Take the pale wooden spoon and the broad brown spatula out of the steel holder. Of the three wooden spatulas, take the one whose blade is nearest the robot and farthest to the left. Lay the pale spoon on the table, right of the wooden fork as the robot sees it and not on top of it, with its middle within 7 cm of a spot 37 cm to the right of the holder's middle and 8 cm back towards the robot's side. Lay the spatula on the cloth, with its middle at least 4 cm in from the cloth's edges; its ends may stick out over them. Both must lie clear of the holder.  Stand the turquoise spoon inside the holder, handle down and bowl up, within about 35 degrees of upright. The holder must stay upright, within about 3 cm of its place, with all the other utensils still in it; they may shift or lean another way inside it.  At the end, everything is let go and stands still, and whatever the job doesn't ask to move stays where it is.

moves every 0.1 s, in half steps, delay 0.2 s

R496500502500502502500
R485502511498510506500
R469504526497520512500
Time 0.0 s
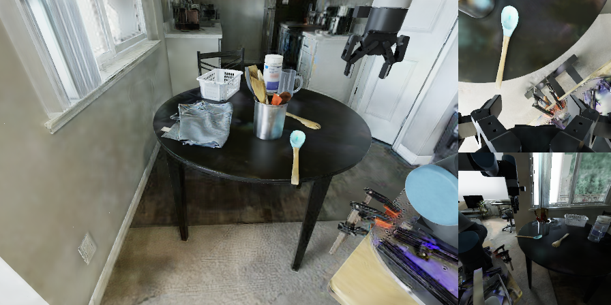C534 R594545403500600501600500498085

R448506541493534518500
R427508560490548527500
R408510577486562533500
R393512592480572539500
R380512607474582544500
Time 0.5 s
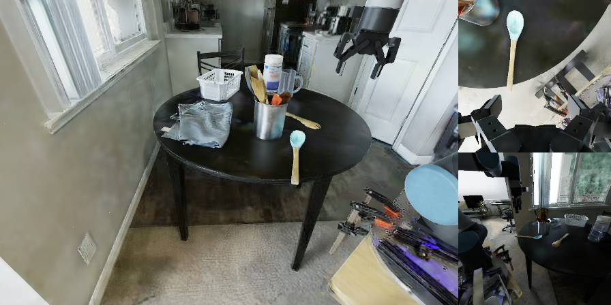C534 R587546408491600499598508482085

R372512617467588548500
R369512626461592550500
R369512632455592551500
R373512633451590551500
R381510633447586549500
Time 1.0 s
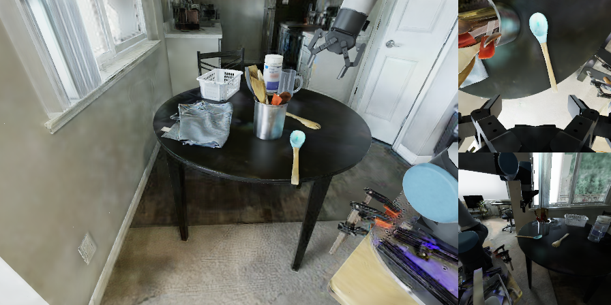C534 R566548427463593493573524436085

R391510626444582545500
R403510620444574541500
R416508609448564537500
R431508594452554533500
R446506577459542526500
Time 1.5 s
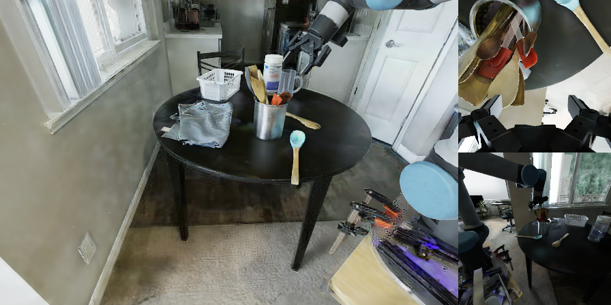C534 R551549444441580490538517409085

R463506556471532520500
R478504537481520513500
R487504521488512507500
R495504512494506504500
R498502506
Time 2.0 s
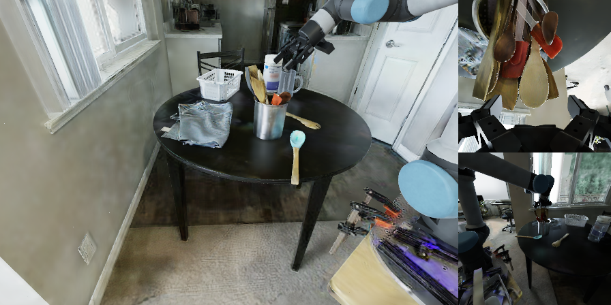C534 R545550453430571489520504402085

R500502504
hold
hold
hold
hold
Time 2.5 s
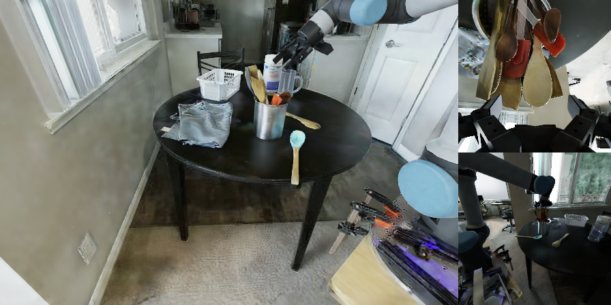C534 R544550454429570489518503402085

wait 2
R490508495500500500483
R481514491500500500483
R473522488500500500483
R467526484
R463528484498500498490
R463528484
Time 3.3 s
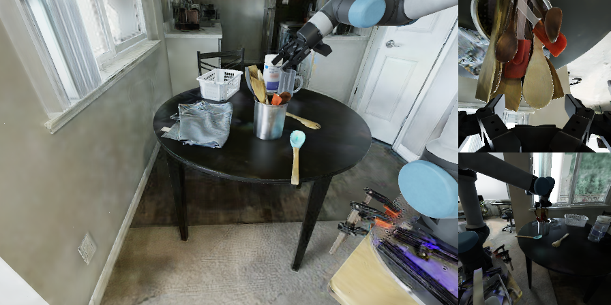C534 R542551454429570490518503402068

R471522486
R473522488
R477522489
R477522489
R477522489
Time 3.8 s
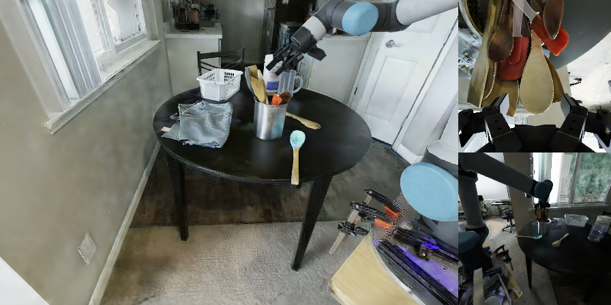C534 R538554452430570489518503402068

R477522491
R479520491
R481518491
R483516491
R483516491
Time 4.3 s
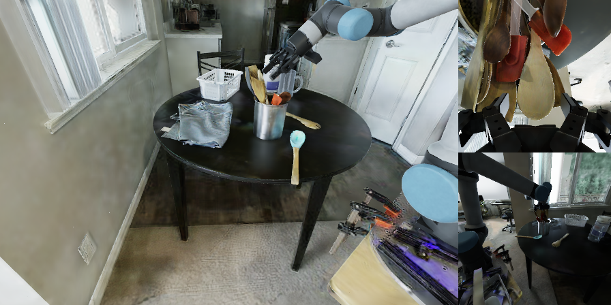C534 R535557452430570489518503402068

R488514493
R488512493
R490512493
R490512493
R490510495
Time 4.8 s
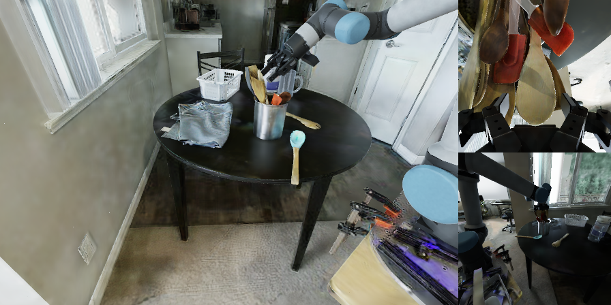C534 R533559451430570489518503402068

R490510495
R492510494
R492510494
R492510494
R492510492
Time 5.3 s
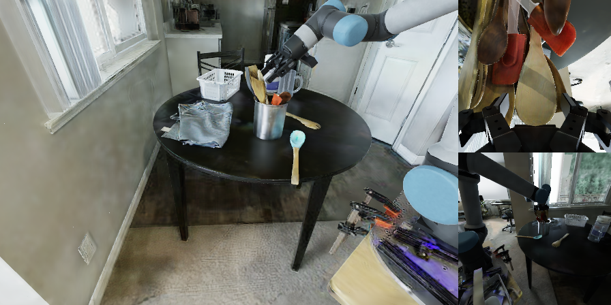C534 R532560451430570489518503402068

R492510492
R492508492
R492508494
R492508494
R492510494
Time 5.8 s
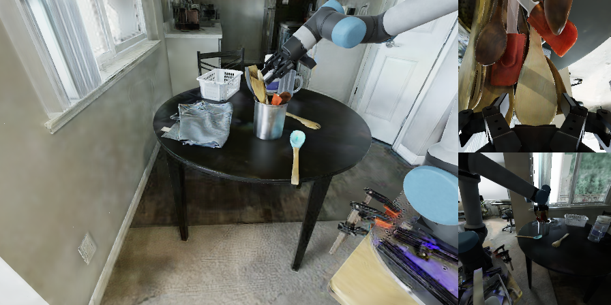C534 R532561451430570489518503402068

R492508494
R494506494
R496506494
R496504494
R498504494
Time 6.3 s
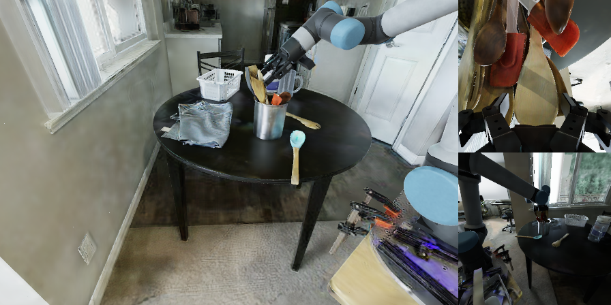C534 R531561451430570489518503402068

R498504494
R498502496
hold
hold
hold
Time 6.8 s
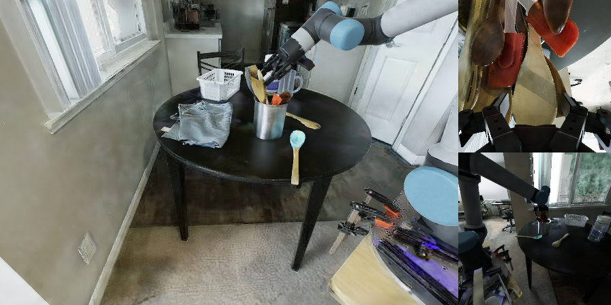C534 R530562450430570489518502402068

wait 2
R500500500500500500460
R500500500500500500460
R500500500500500500460
hold
R500500500500500500460
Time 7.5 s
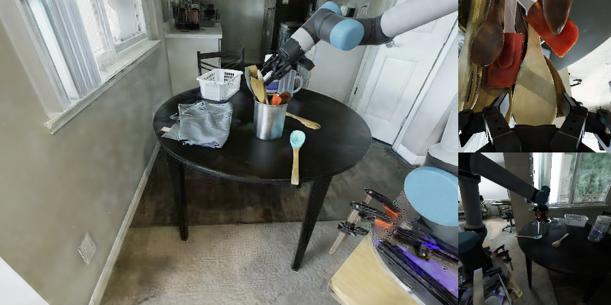C534 R530562450430570489518502402060

R500500500500500500460
R500500500500500500460
R500500500500500500460
hold
hold
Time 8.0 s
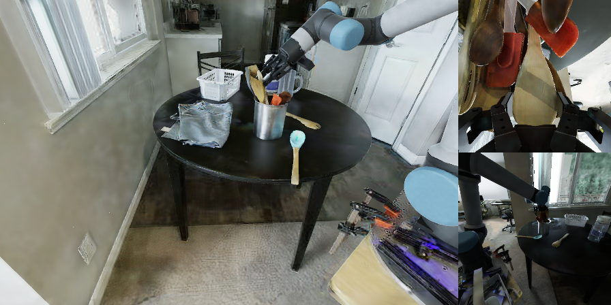C534 R530562450430570489518502402054

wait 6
R490472497
R478444495
R461402490
R447366487
R437340486
R449368487
R445360485
R443354485
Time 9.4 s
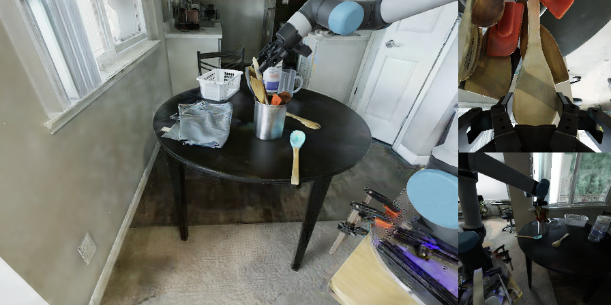C534 R524546449430571488518501402054

R437338484
R449368487
R449358487
R447352487502502498490
R456338495499506488490
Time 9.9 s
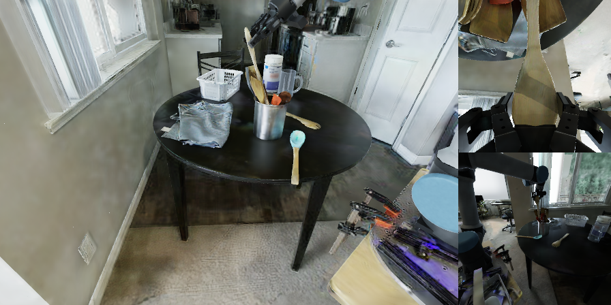C534 R515527447430571488518502402054

R462328500499512478490
R487350515496518466490
R511374525495522456490
R532402534493526450490
R548422539493528444490
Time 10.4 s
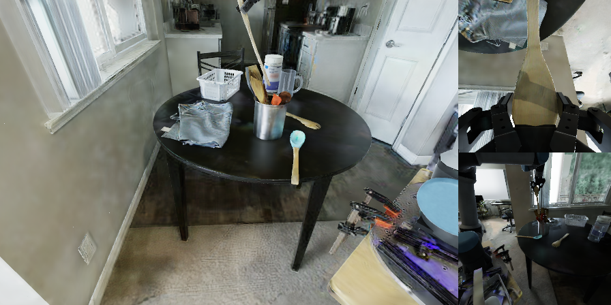C534 R510504447437577491513499401054

R542446532494522458490
R531466520496514470490
R519480511499508484490
R508488506500504492490
R504492502
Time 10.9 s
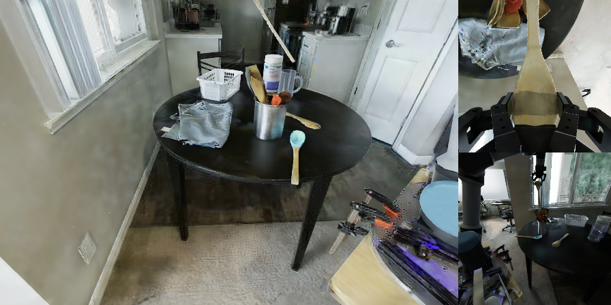C534 R516495452455589494501494400054

R500494502
hold
hold
hold
hold
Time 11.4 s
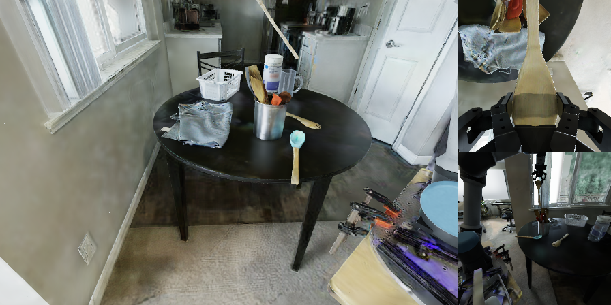C534 R516494452457590494500494400054

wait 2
R507520520500502496490
R528574571499508486490
R566654644498518470490
R564646637498518472490
R611720696496526458490
R593676655496522468490
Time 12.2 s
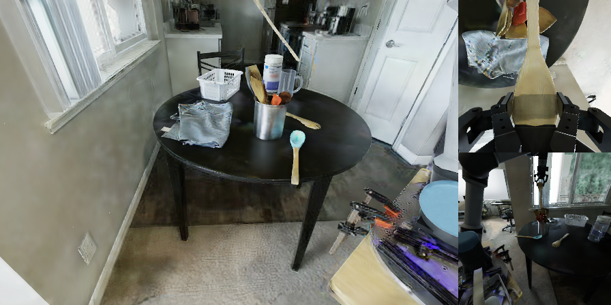C534 R520504462463593496496494400054

R648752704493528452490
R621700657494522462490
R597654617496518472490
R651718648494524458490
R623674613494518468490
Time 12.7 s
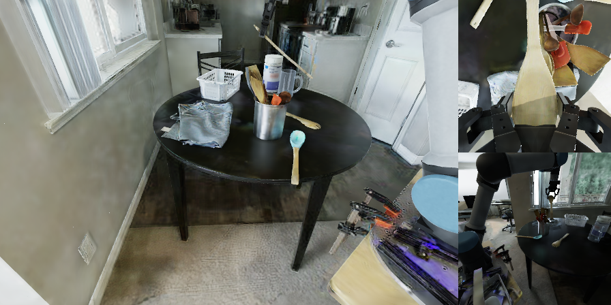C534 R536534487481598497482494402054

R697760653491526450490
R663708617492520460490
R627660587494516470490
R678710596490520461490
R640664570492516468490
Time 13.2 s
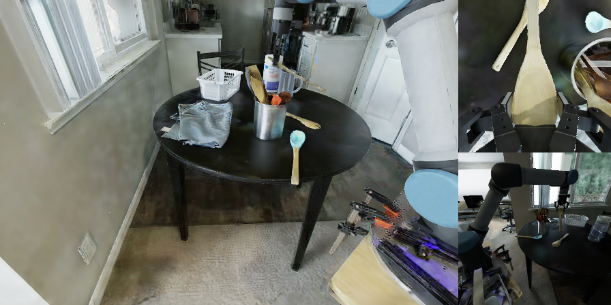C534 R557564506500600495471496404054

R701726583490520457490
R662678561490516465490
R694708557488518459490
R649656540490514469490
R656660531490514469490
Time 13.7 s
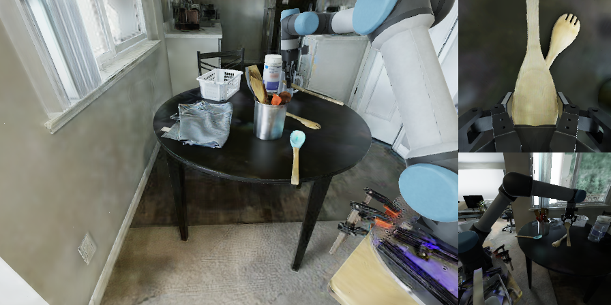C534 R581592518518598490462498407054

R633634520493510474490
R599598512493508480490
R566564506495504488490
R540536502498504492490
R522520501
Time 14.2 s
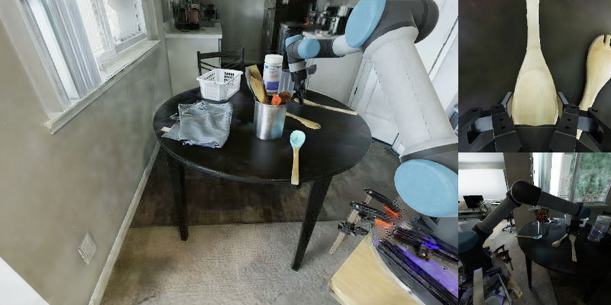C534 R600612522531594485457500410054

R514512499
R510508499
R508506500
R506504500
hold
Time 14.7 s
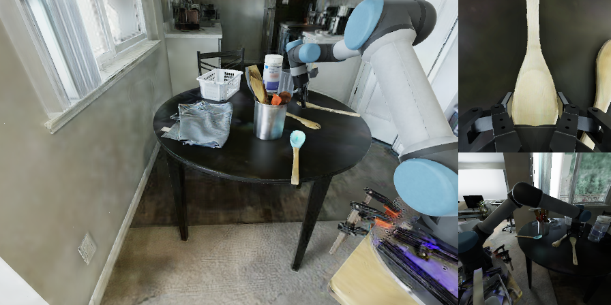C534 R602614522532593484456500410054

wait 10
R498502500
R498506500
R498510500
R498514500
R498516500
R498518498
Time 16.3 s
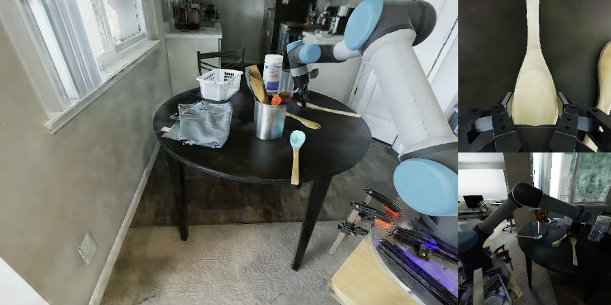C534 R603615522532593484456500410054

R498516498
R498516498
R498514498
R498514498
R498514498
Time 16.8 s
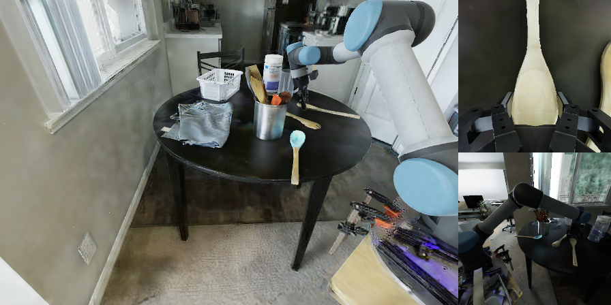C534 R603617522532593484456500410054

R498514498
R498514498
R498514498
R498512498
R498512496
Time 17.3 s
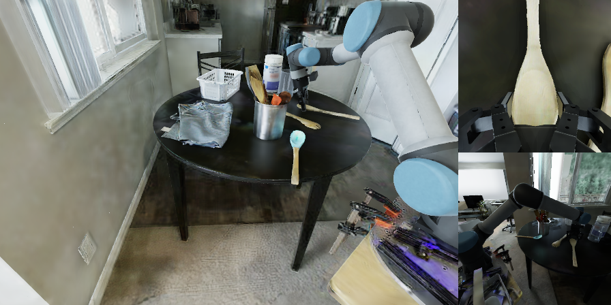C534 R603618522532593484456500410054

R498512496
R498514496
R498512498
R498512498
R498508498
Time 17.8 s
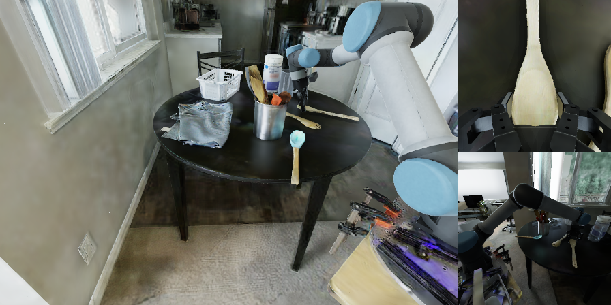C534 R603619522532593484456500410054

R498508498
R498506498
R498506498
R498504498
R498504498
hold
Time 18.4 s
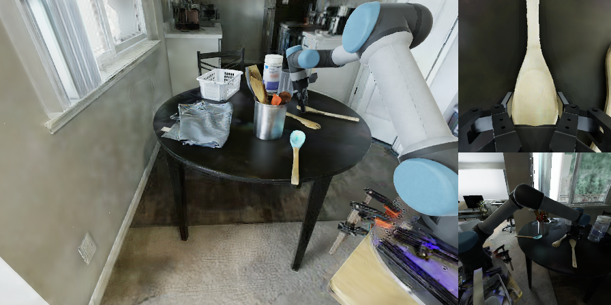C534 R603620522532593484456500410054

hold
hold
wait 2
R500496500500500500516
R500494500500500500516
R491458490500494504516
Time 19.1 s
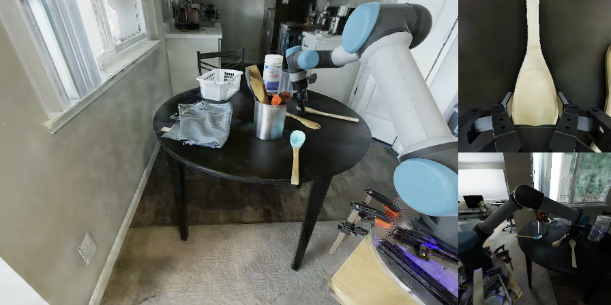C534 R602620522532593484456500410054

R481422479501490510516
R455398452501478520516
R434386430502468528500
R415384411502458536500
R404386399502454540500
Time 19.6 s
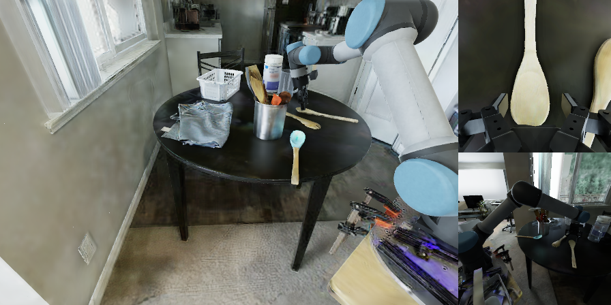C534 R599613518528595485461497408070

R425412420502462532500
R423412416504462534500
R419410414504460534500
R410402405504456538500
R402396395504452542500
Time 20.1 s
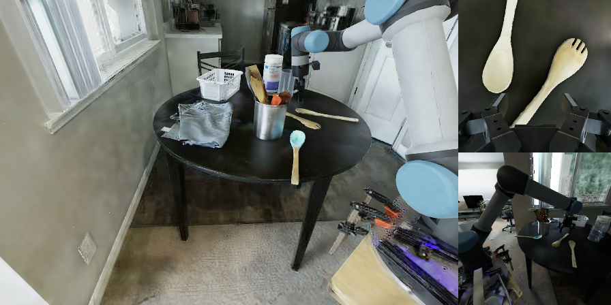C534 R587599505513599490482493402070

R398390390505450544500
R421414414504462534500
R421412414504462534500
R417410411504460534500
R408400401502456538500
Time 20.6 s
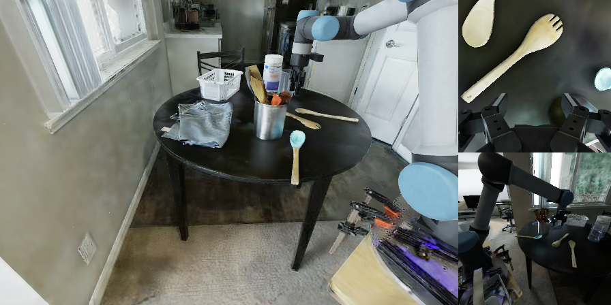C534 R573585490495600492506493400070

R400392392502452540500
R421414414502462532500
R419412410504462534500
R417408407504460534500
R408398395504456538500
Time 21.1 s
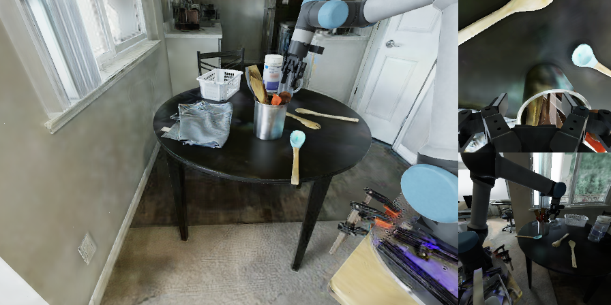C534 R559571475477597490530497405070

R399390386502454540500
R421412410502464532500
R419410406502462534500
R416406405502462534500
R406398393504458538500
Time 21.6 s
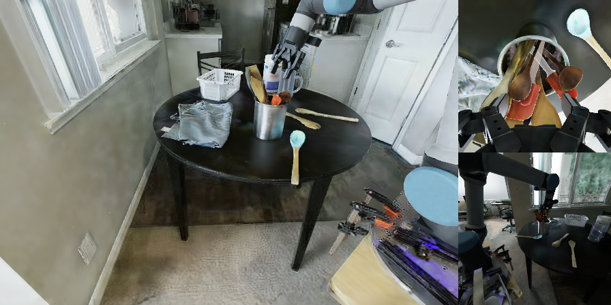C534 R547559462464592485548505412070

R425416414504466530500
R446438439503476522500
R470460464503486512500
R485476483502492506500
R494484492
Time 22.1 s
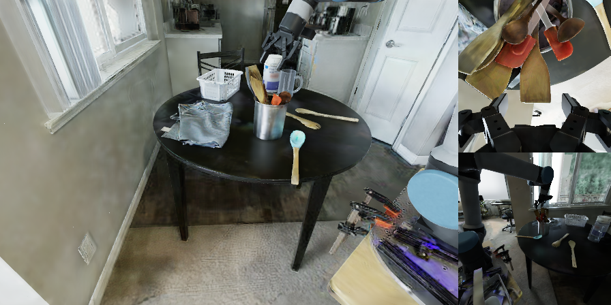C534 R536548450453586479560513421070

R498486496
R500488498
R500492500
R500496500
hold
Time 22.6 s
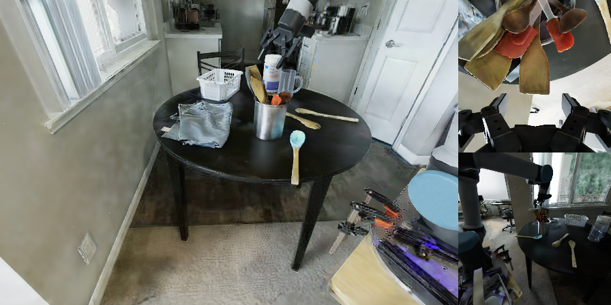C534 R535546449453585478562515423070

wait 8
R496514498
R490524495
R486534493498502500500
R481540491
R481544491
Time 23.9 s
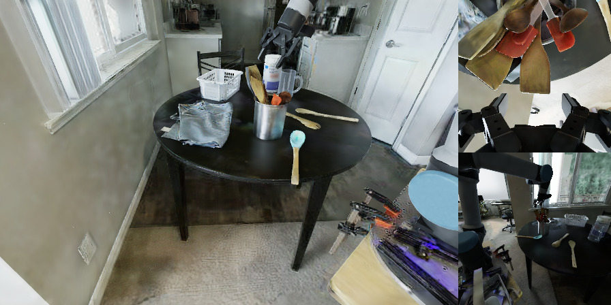C534 R534547448453586479562515423070

R479544491498502498500
R484536493
R484534493
R486530493
R486530493
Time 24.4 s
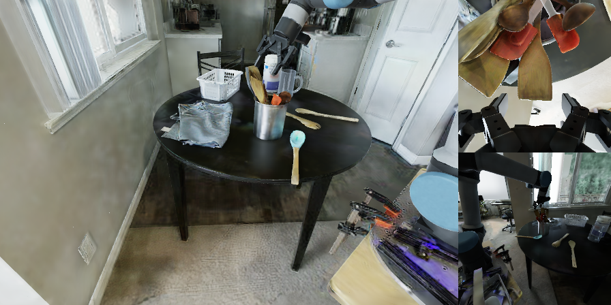C534 R532553447453586479561514422070

R486530493
R488528493
R488526493
R490524493
R490522495
